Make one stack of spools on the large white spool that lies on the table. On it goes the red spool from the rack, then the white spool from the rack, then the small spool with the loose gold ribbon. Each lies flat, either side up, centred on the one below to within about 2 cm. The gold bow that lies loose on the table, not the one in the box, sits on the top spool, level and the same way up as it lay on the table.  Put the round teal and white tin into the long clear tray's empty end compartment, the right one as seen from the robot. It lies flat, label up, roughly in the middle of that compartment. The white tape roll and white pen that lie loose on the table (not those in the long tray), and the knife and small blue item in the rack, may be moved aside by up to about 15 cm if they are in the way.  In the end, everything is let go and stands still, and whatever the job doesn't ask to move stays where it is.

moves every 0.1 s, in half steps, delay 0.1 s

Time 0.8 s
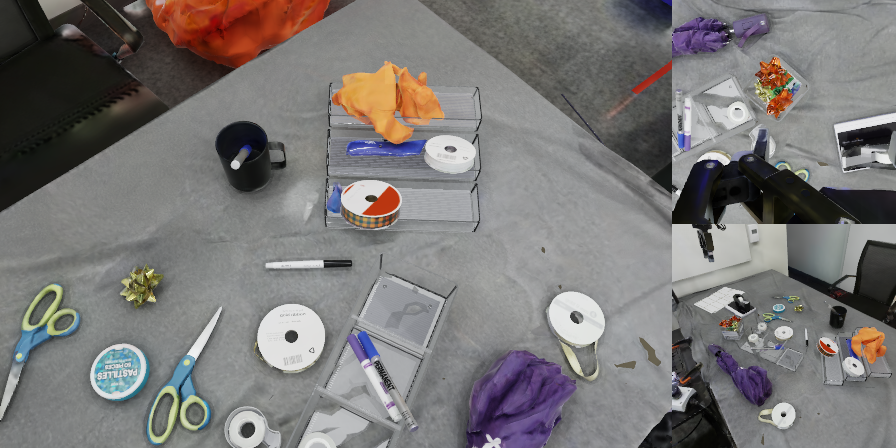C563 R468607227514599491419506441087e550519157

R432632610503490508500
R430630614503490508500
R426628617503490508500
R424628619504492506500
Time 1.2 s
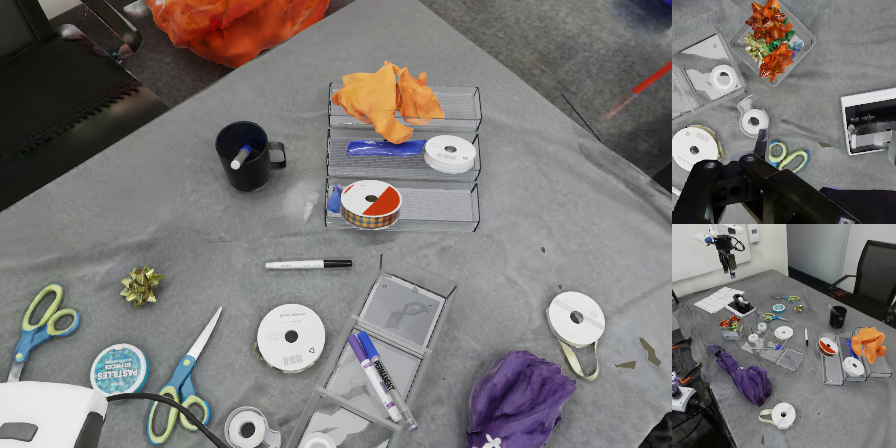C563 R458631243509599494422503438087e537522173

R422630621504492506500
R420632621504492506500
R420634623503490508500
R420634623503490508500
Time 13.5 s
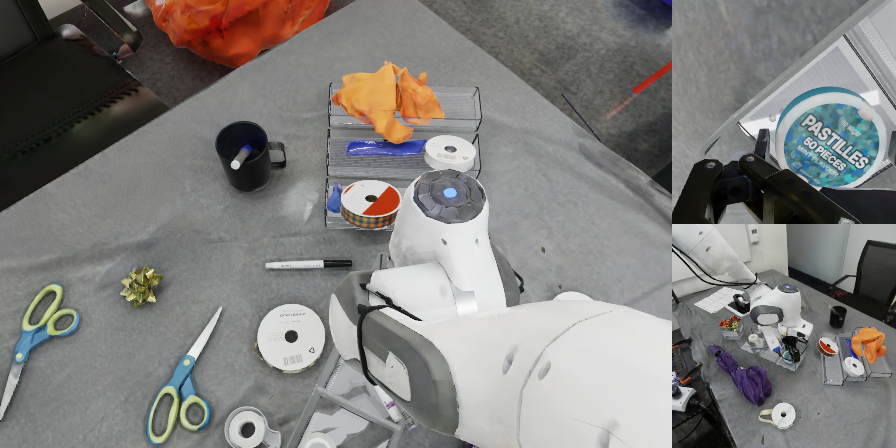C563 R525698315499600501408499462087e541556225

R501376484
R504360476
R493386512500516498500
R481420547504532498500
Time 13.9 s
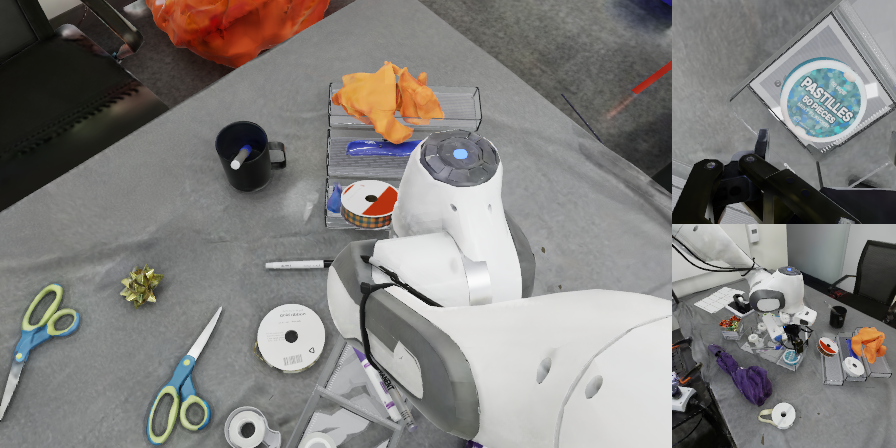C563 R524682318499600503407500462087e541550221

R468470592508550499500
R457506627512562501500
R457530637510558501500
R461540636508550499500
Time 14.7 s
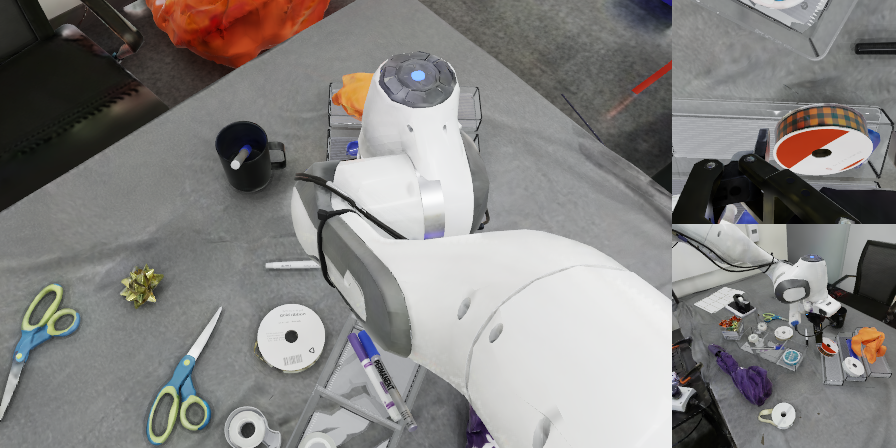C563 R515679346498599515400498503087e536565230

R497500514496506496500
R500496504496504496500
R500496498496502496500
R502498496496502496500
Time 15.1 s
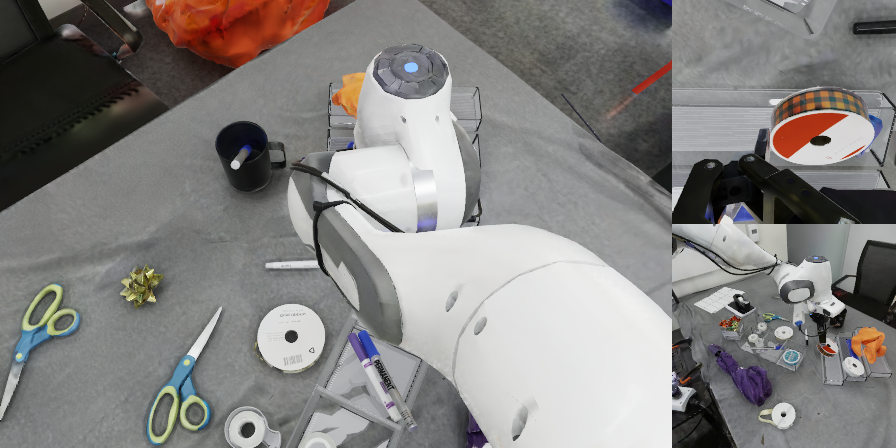C563 R514679350498599515400497505087e535569231

R500500496
hold
hold
hold
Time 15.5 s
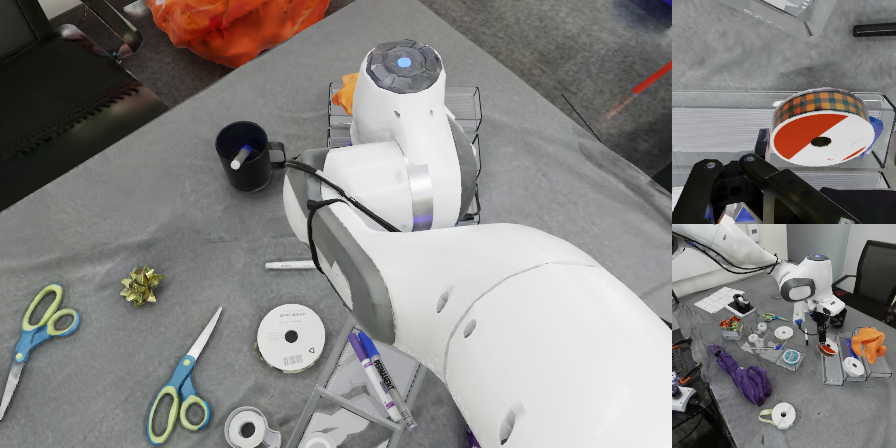C563 R514679349500599514400499506087e534569231

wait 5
R498516494
R497534488500498500500
R495552484500496500500
R493564480502494500500
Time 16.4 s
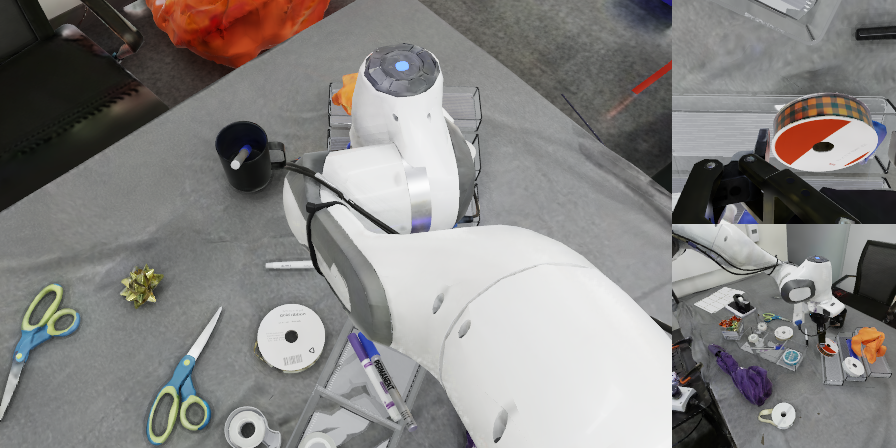C563 R515681348501599513400500506087e534571232

R493558489504494500500
R492548497504494502500
R495532510504494502500
R495520522504494502500
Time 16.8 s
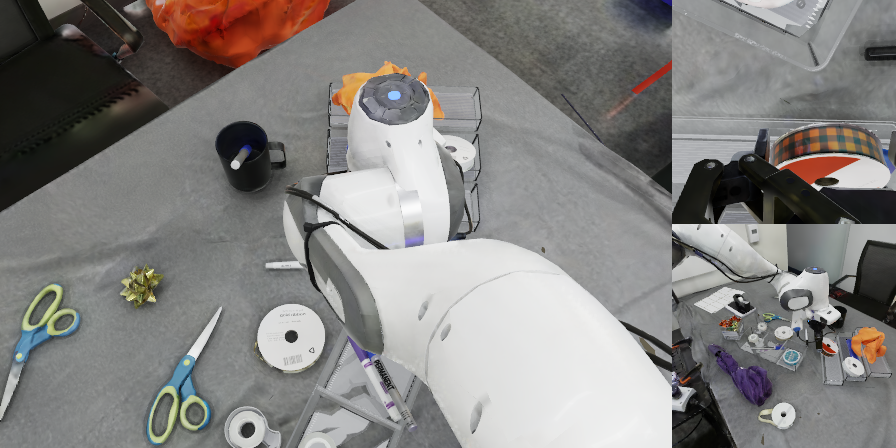C563 R514690346501599512400501506087e533574233

R496512532504494502500
R498512536504494502500
R500510526
R501508518
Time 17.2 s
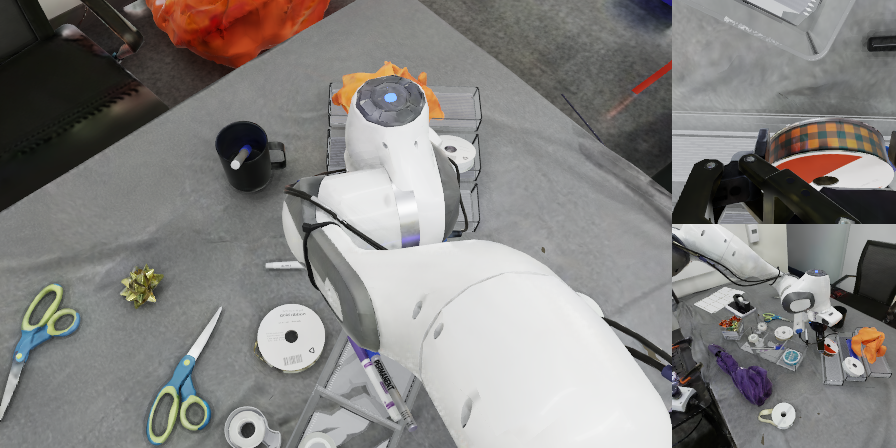C563 R514691349501599513400501505087e533577234

R499506510
R500502506
R500500504
hold
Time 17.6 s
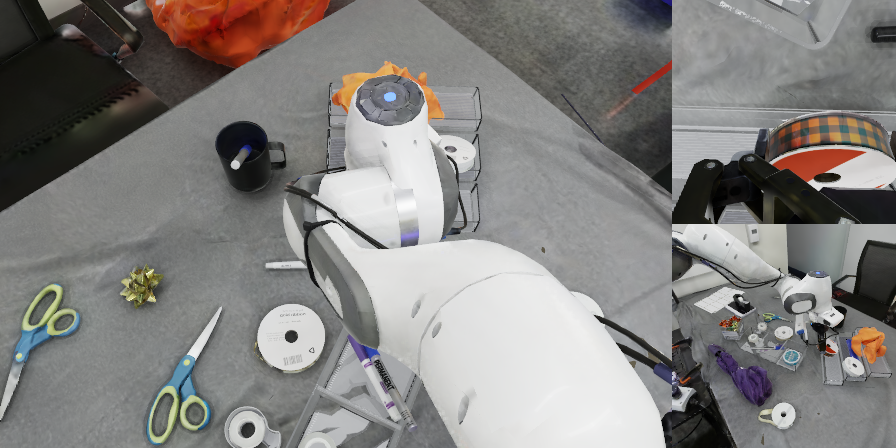C563 R514692351501599514400501505087e533580234

hold
hold
R500502500500500502460
R498502500500500500460
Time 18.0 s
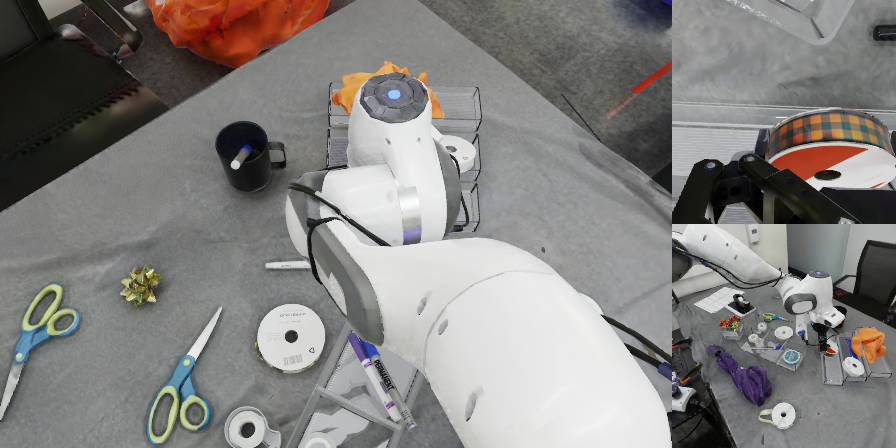C563 R514692351500599514400500503086e534580235

R500502500500500500460
R500502500500500500460
R500502500500500500460
hold
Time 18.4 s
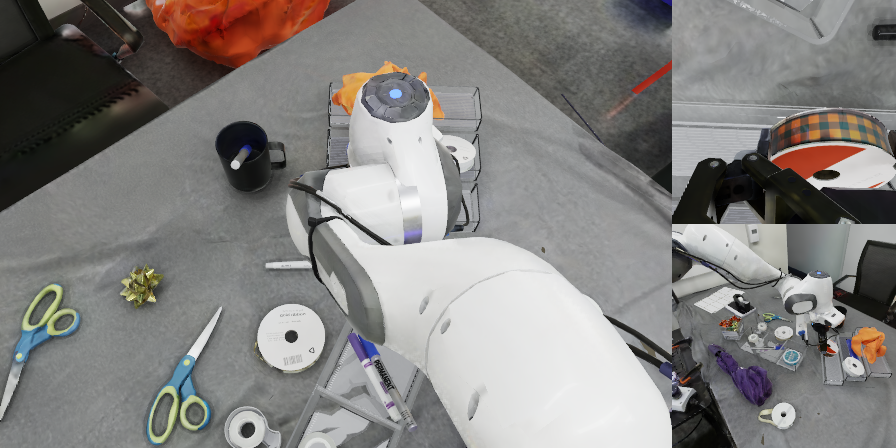C563 R514692351500599513400499503084e534579235

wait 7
R499486492
R499470484
R498446472
R499422462
R484404437504514494490
R472396412509528489490
R454406387513548483490
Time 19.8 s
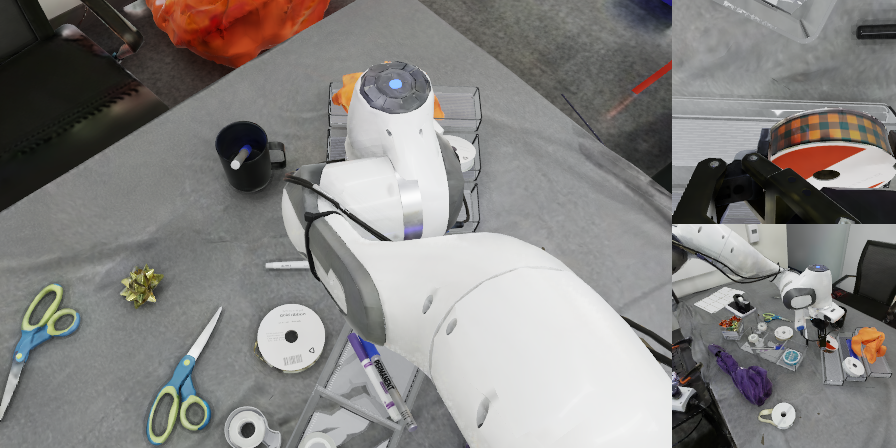C563 R512686350500599514400499505084e532574232

R443420368519560479490
R441440360523568480490
R447456360527570480490
R453470365531572484490
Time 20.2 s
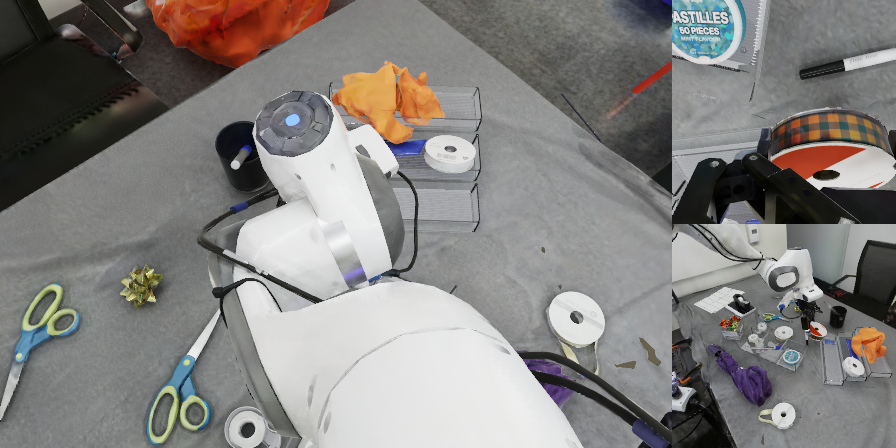C563 R499677336515597520406508532084e519561221

R457478369535572486490
R458490375535568490490
R456498379537566492490
R463508391530554494490
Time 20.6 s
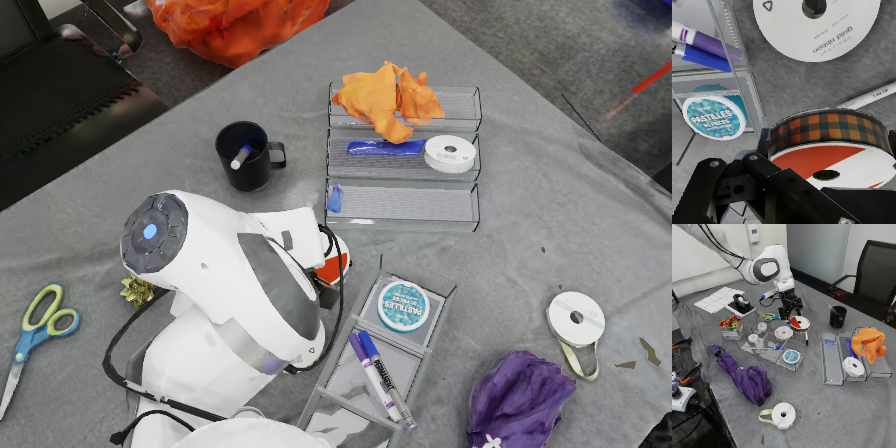C563 R489677320530592525420510559084e505557208

R470516404526544496490
R487514429520534497490
R501510450516526497490
R516498473510518499490
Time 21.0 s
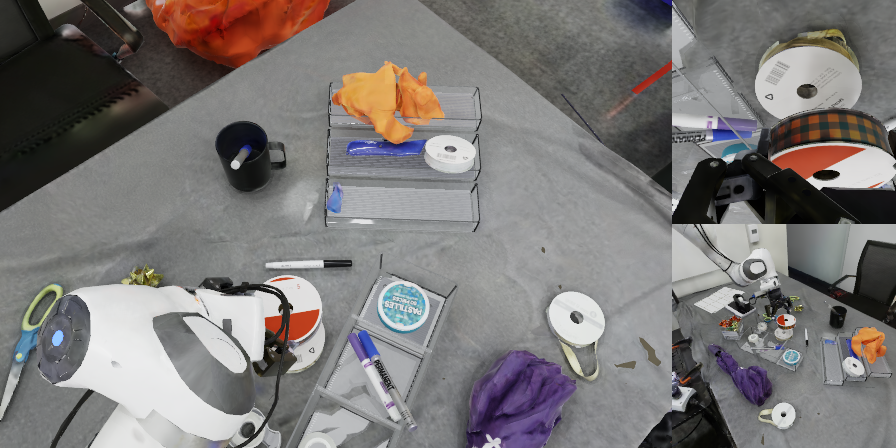C563 R478682304539587530436502577084e495558196

R523488488506512498490
R524480494504510500490
R524478496504508500490
R520480493504508500490
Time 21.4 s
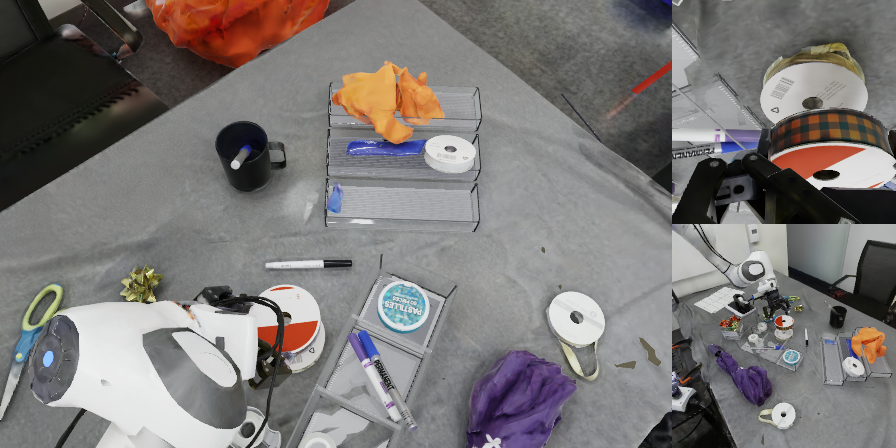C563 R478683302540586530439501579084e493559194

R519480491504506500490
R515482489
R509486487
R505488488
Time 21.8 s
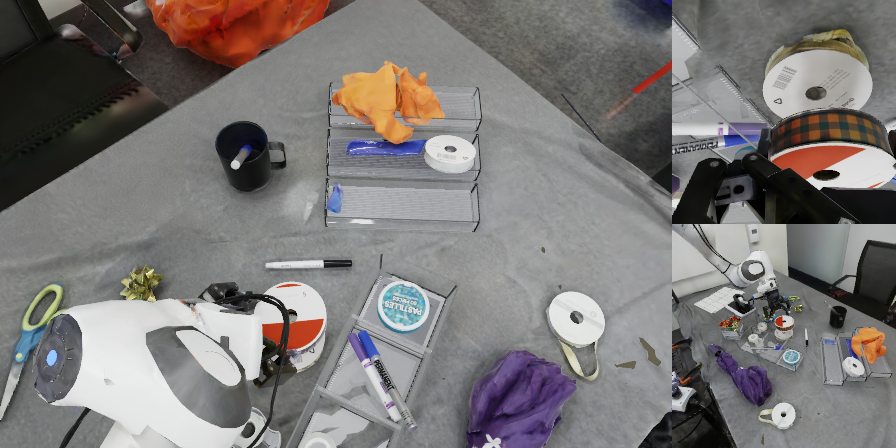C563 R480682303542585531441500581084e493559194

R501492492
R500494496
hold
hold
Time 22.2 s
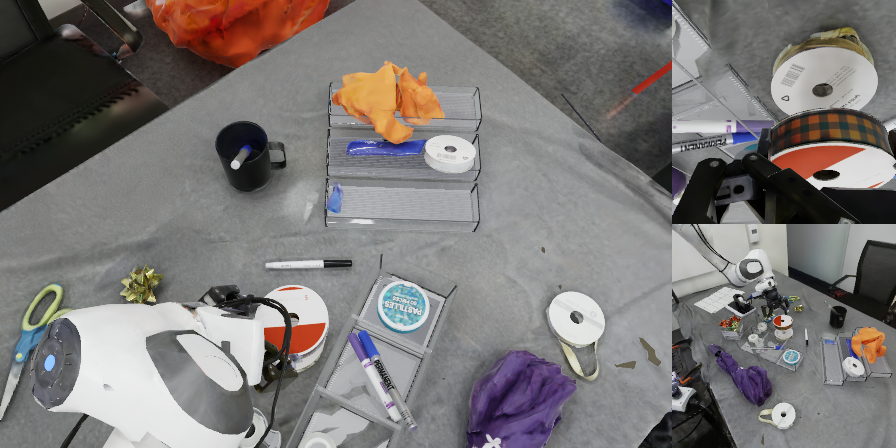C563 R481681301542586530442500581084e494556193

R498504502
R498504504
R498504504
R498504504
R498504504
R498504504
R498504504
R498504504
R498504504
R498504504
R498504502
R500504502
R500504502
hold
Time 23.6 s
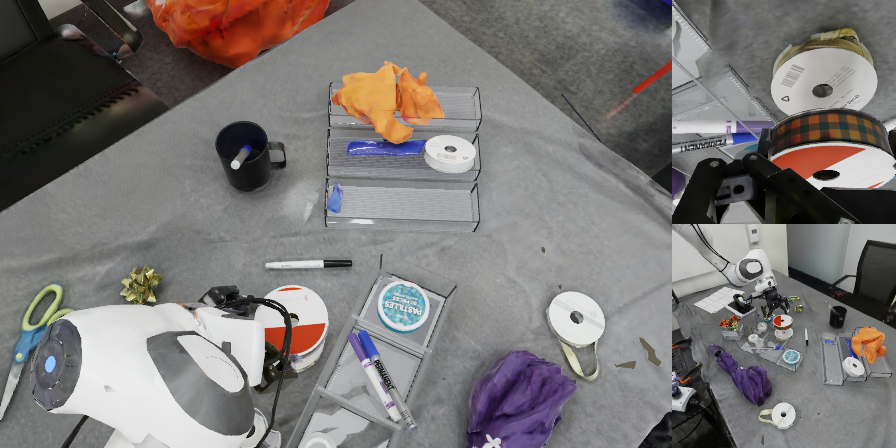C563 R481681301541586531441499581084e494556193

hold
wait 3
R496524504
R494550504
R492570503
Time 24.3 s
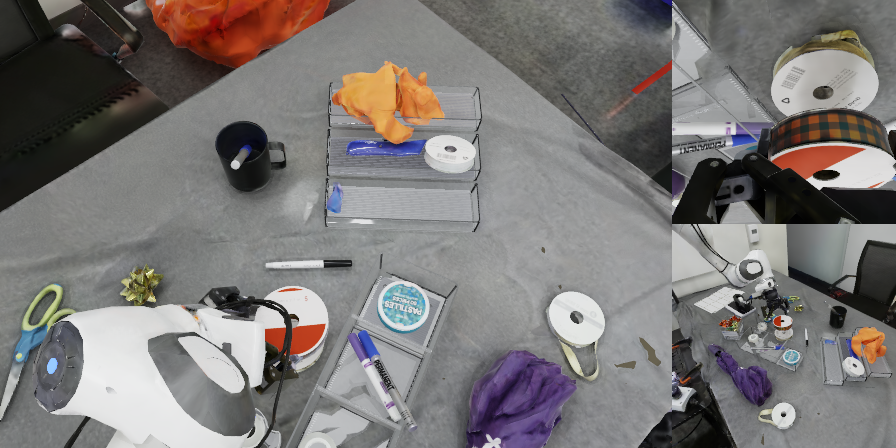C563 R481682301541586531441499581084e493557193

R492580505
R491566507
R491548509
R491528509
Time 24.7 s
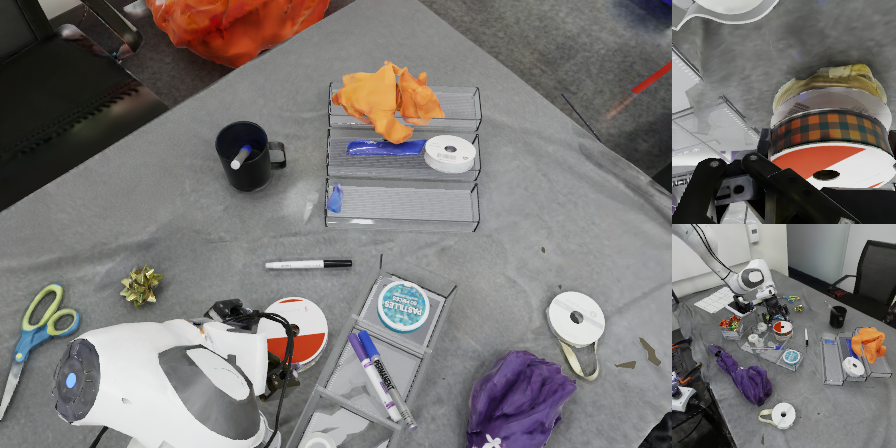C563 R481692300542585531440500580084e491563195

R491516507
R492508505500506504490
R494506504500506504490
R494504504
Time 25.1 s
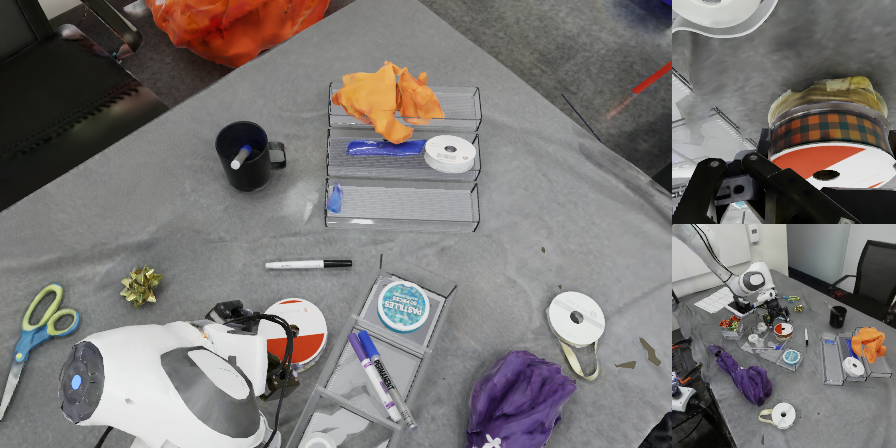C563 R480695301542585531440500580084e490565196

R496504502
R494504502
R494504500
R496504500
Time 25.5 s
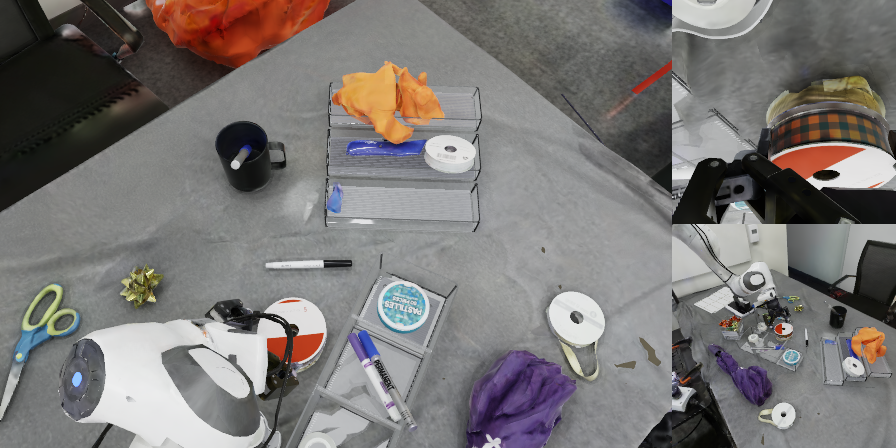C563 R480695301541586531441500580084e490565196

hold
hold
hold
hold
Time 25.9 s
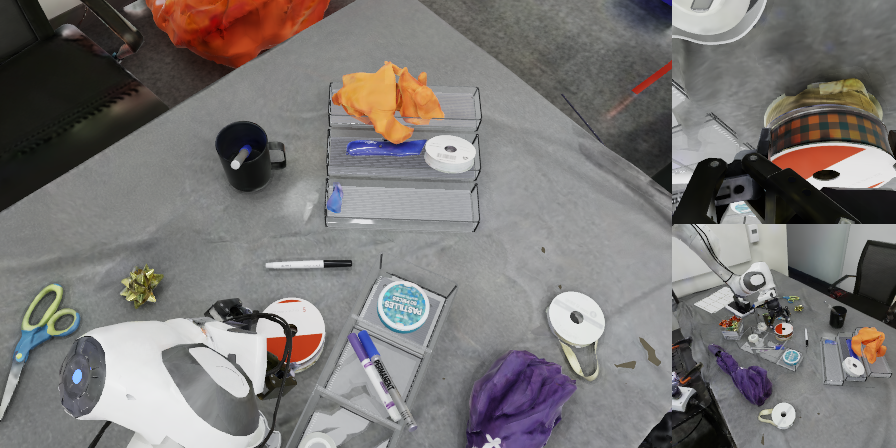C563 R479695301541586531441499581084e490566197

hold
R500500498500500498514
hold
hold
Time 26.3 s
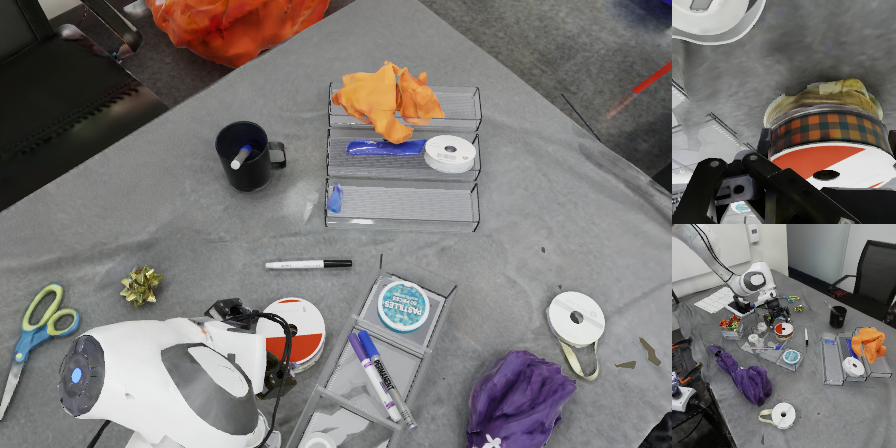C563 R479695301541586530442499581086e490566197

hold
hold
R502496500
R502496500
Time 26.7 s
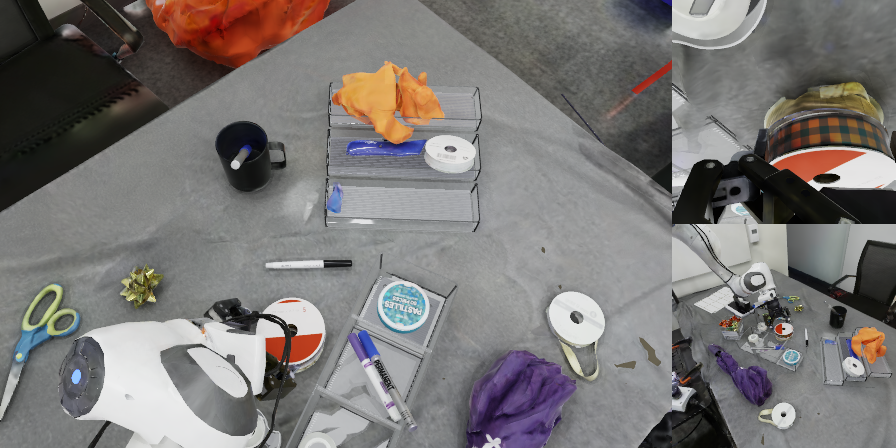C563 R479696301541586530442499581087e490566196

R502496500
R502496500
R502496500
R492494493
R483492487
R471474478
R464456472
R475424482498496500500
R492400493496492502500
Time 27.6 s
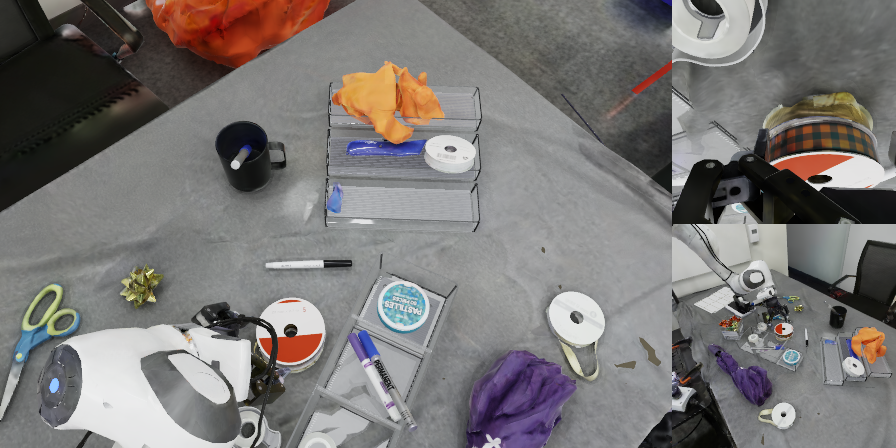C563 R475693299542585531441499581087e489565195

R542404537492480503500
R585420570488468503500
R622442594484460503500
R633458607483454507500
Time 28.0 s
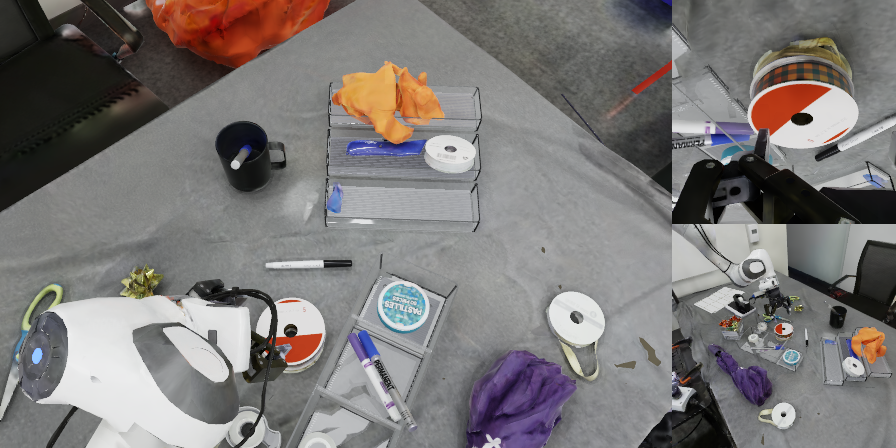C563 R479680306540586532435502576087e494559196

R627468609483450509500
R617472606485448511500
R607472605485446511500
R601472609487446511500
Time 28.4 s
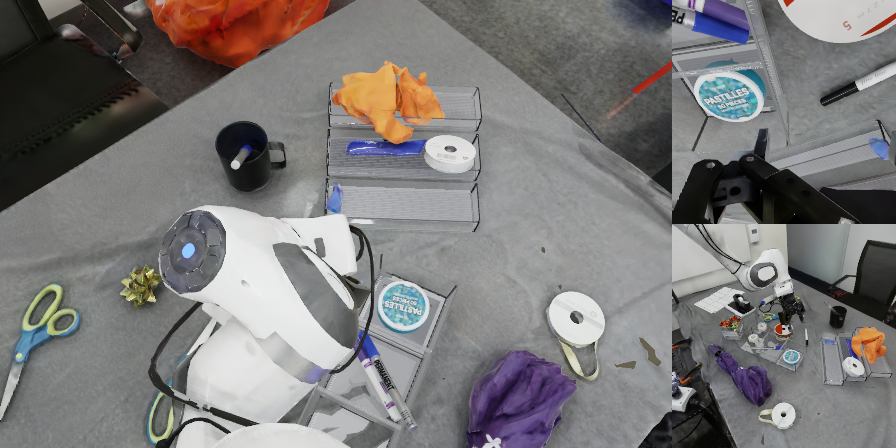C563 R501676325531589532421506560087e508555208

R598472615487448513500
R598476621489450513500
R598480625489450515500
R600486629489450513500
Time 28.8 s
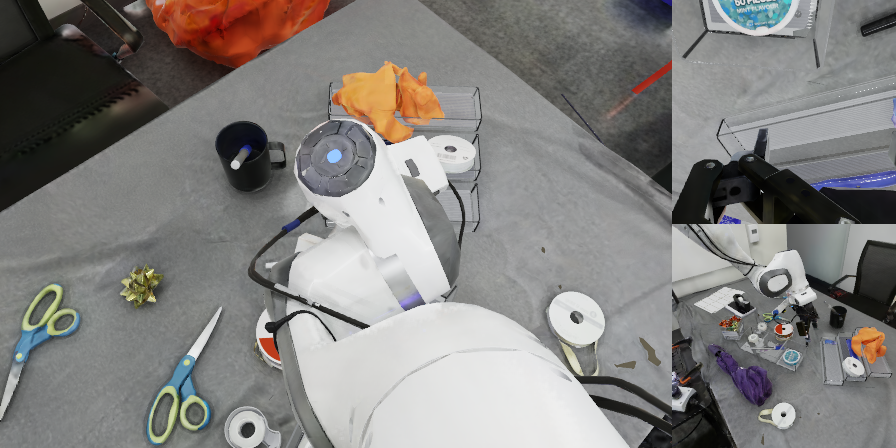C563 R520672341519593531408506540087e525556220

R599498631491456511500
R597508633491462509500
R580516622493470510500
R567522613495474508500
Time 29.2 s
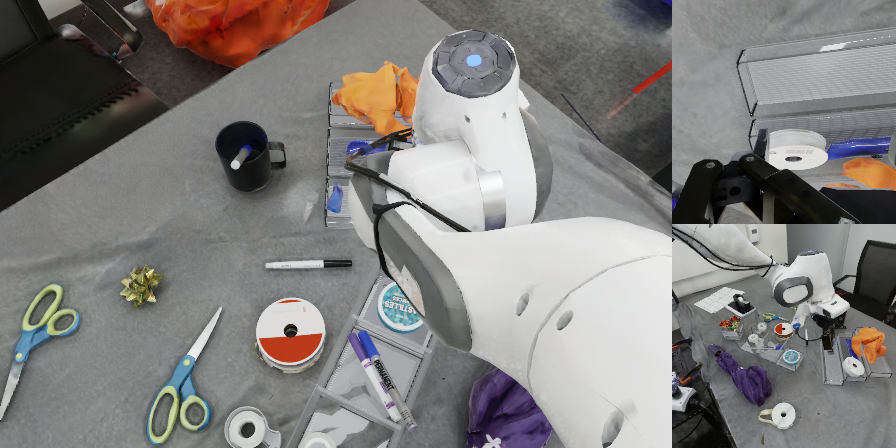C563 R538668358509596528402503521087e541563229

R542522591499480508500
R525520574502484506500
R506518553502488504500
R494514536502492502500
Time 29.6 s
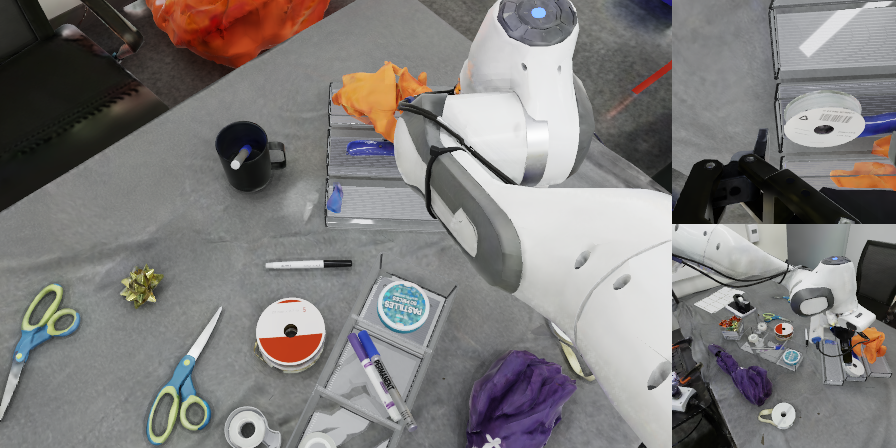C563 R548669368504596526401501513087e548576236

R488510523502492502500
R487508515502494502500
R491508511502494502500
R493508510
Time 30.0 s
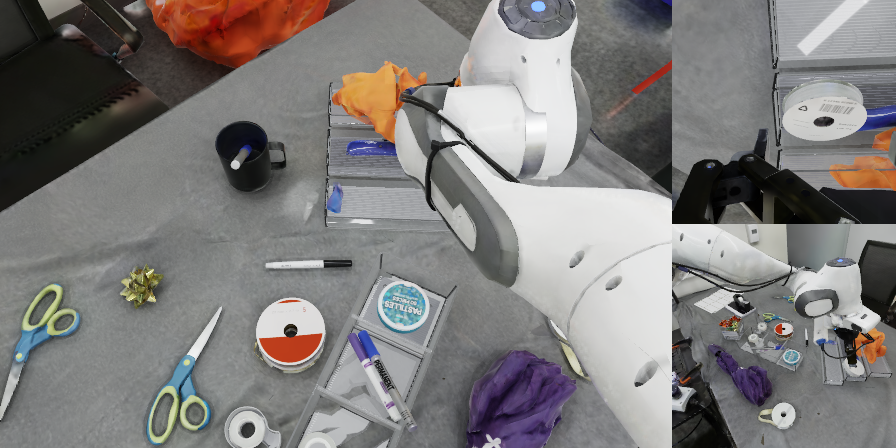C563 R548670371504596527401500512087e549580237

R495508508
R498506504
hold
hold
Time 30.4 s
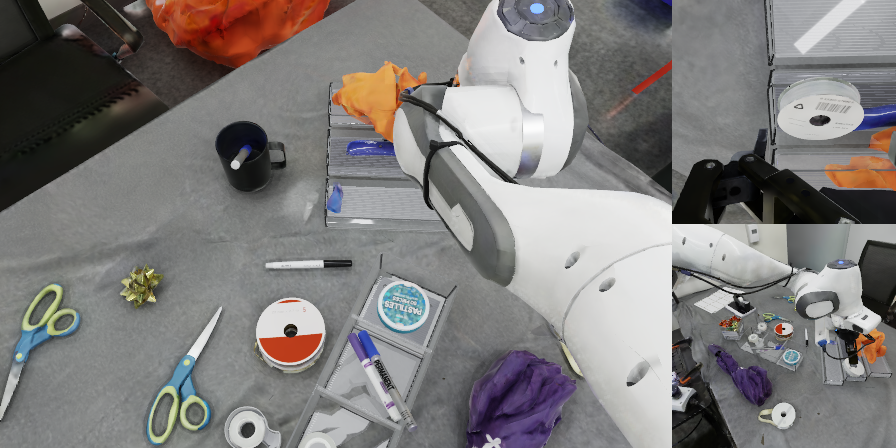C563 R547671372502596527400500510087e549582238

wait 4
R498516496
R498534494
R498550494500498500500
R498560494
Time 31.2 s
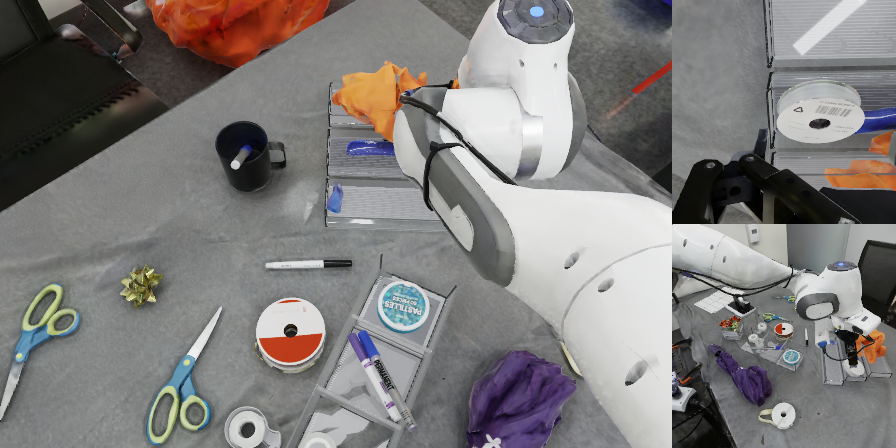C563 R547673372502596527400500509087e549583238

R500554502
R501544510
R501532516
R500524524
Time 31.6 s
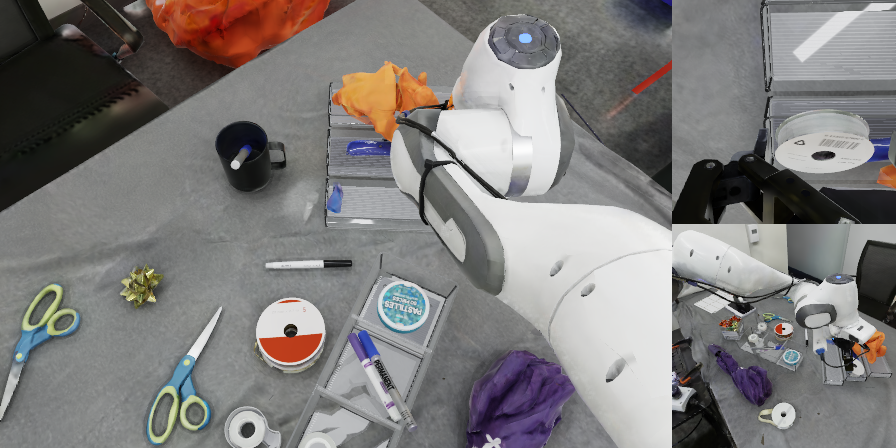C563 R547681370502597525400500509087e549587239

R500522528
R500522528
R501518522
R501512516
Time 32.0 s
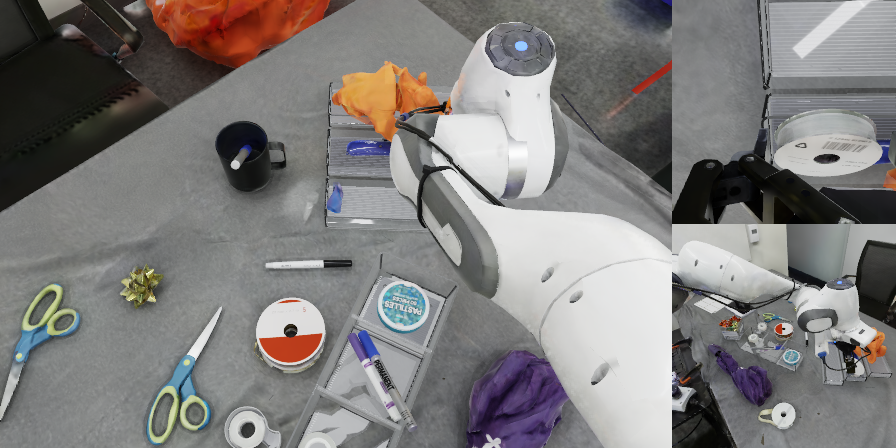C563 R547684373502596527400499509087e549593239

R499506510
R500502506
R498500504
hold
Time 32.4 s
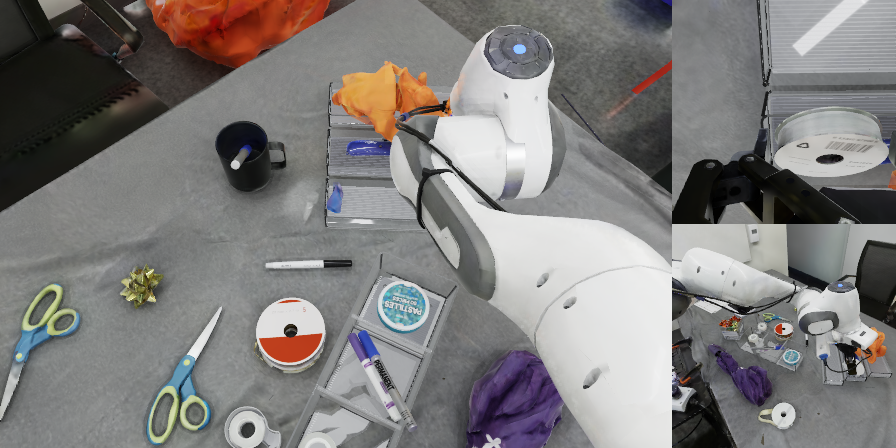C563 R547685374502596527400499509087e549596240

hold
hold
hold
hold
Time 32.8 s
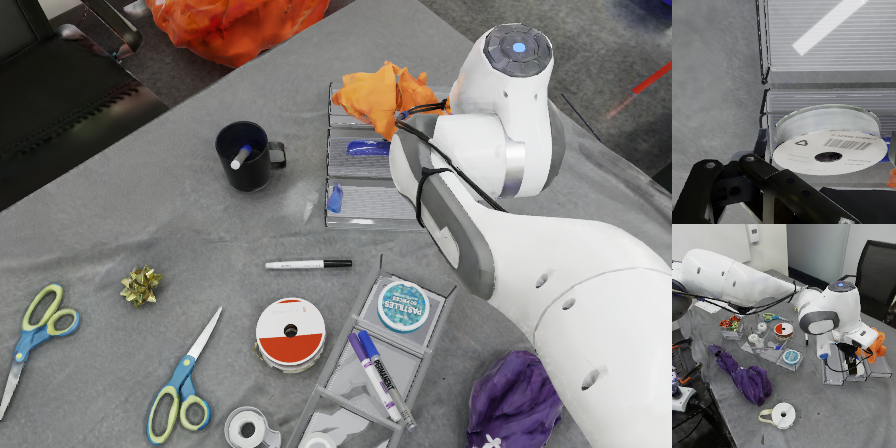C563 R547685375502596527400499509087e549597240

hold
hold
hold
R500498500500498500460
R500498500500498500460
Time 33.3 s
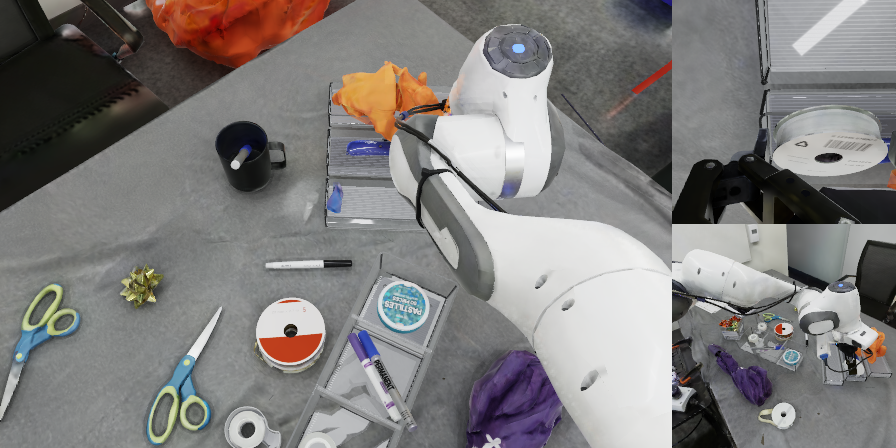C563 R547685375502596527400499509086e549597240

R500500500500500500460
R500500498500500500460
R500500498500500500460
R500500498500500500460
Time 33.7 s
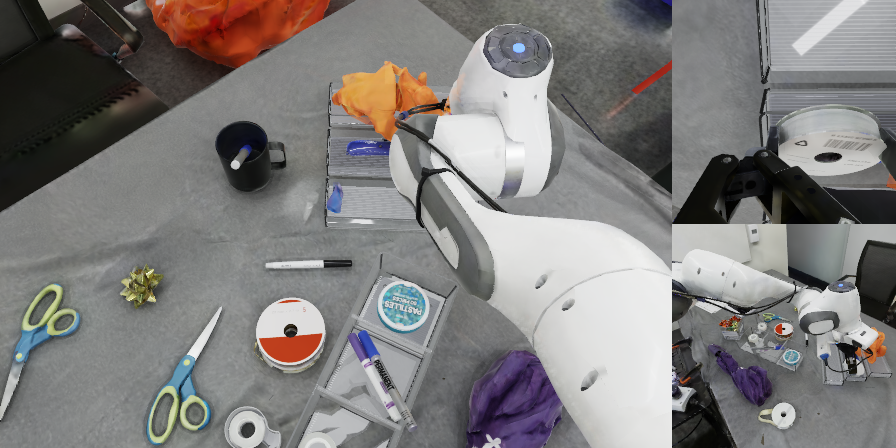C563 R547685375502596528400499508074e549597240

R500500498500500500460
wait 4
R501482490
R499466482
R496438470
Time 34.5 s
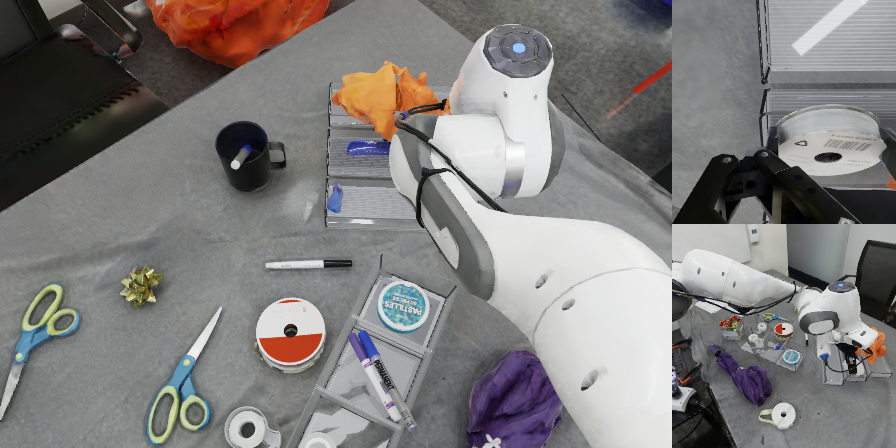C563 R547685374502596528400499508074e549596239

R493414457
R461418423502512496490
R429430391507526490490
R399454359509540487490
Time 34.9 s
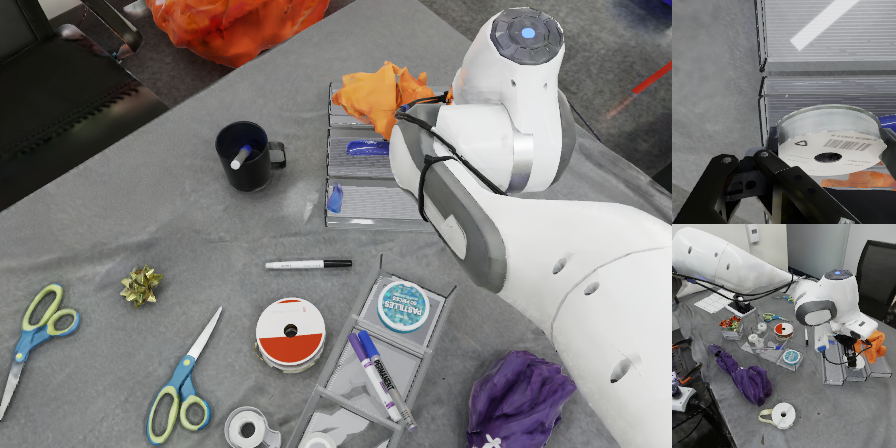C563 R544675372502595530400499510074e547583237

R389478326507548482490
R395510302507554482490
R407522297511556485490
R412514316519556487490
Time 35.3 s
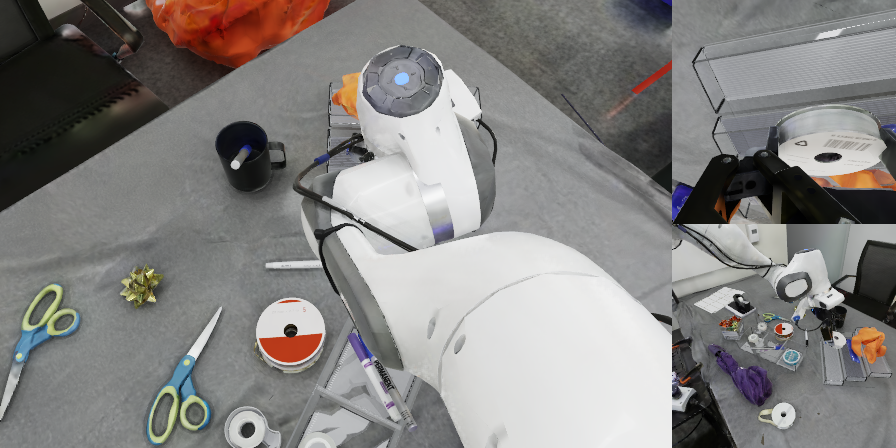C563 R523670355516593534405505531074e529563226

R407498333523554490490
R402490345527552490490
R398488355529550492490
R397494363526546494490
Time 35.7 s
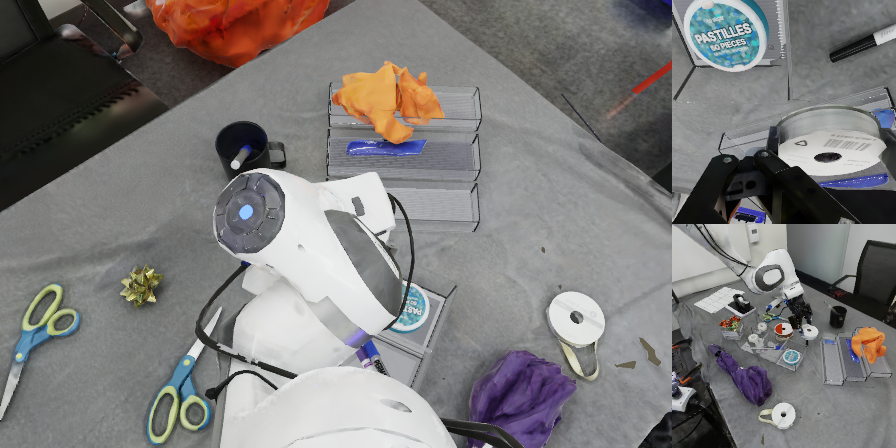C563 R505674330531588536417507555074e509556210

R401498367524542494490
R415500388520534493490
R428502409518528493490
R452500443517522493490
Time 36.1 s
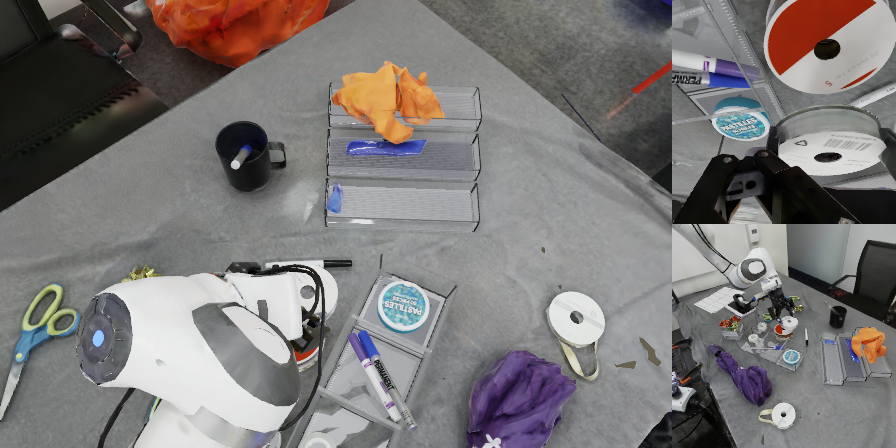C563 R487676309540584537429503570074e496555194

R470498468514516495490
R491492491510510495490
R504488506508508497490
R507486513508506497490
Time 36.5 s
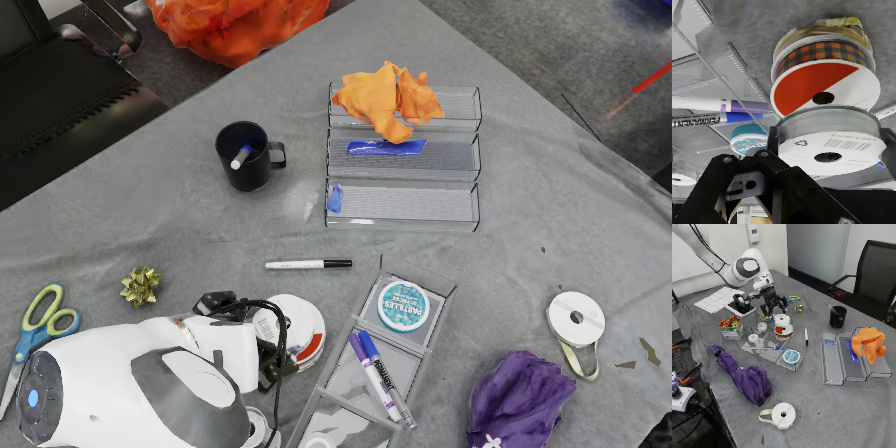C563 R481677301543582538434501575074e492556188

R505486512506504496490
R503486510506502496490
R501488510506502496490
R499488508506502498490
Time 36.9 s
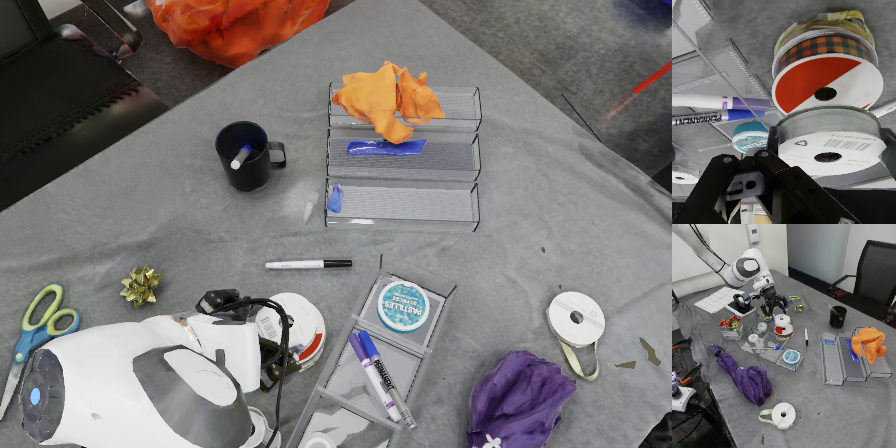C563 R482677302544581538435500576074e492556188

R498492506
R498496504
R498498504
hold
